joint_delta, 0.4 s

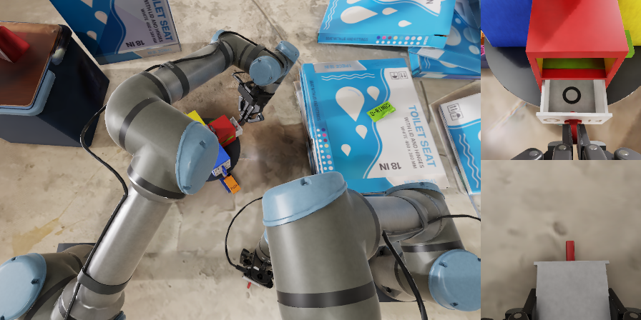R joints 8 -144 -142 30 112 -55, -19 -52 20, -41 20 -89, 43 90 0, 60. L joints -124 -155 -48 -99 100 197, 520 -12 111, -34 47 -82, 81 58 -1, 8. Camera 75 7 945, 33 -1 -94, -1 -100 1

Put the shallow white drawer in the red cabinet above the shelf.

R500500500500500500459 L502508486508501502492
